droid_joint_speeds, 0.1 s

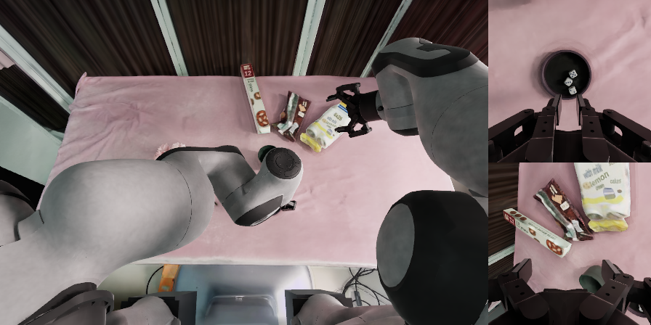R joints 17 6 -34 -131 60 129 -44, 556 -306 202, 35 54 -77, -76 -31 -57, 85. L joints -24 12 -24 -140 10 150 -83, 317 -115 78, 0 1 -100, -32 -95 -1, 20. Camera 119 -53 857, 40 2 -91, -2 -100 -3

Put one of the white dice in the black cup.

[0.00, 0.00, 0.00, 0.00, 0.00, 0.00, 0.00, 0.00, 0.10, 0.08, -0.07, 0.04, 0.07, 0.05, 0.66, 0.77]
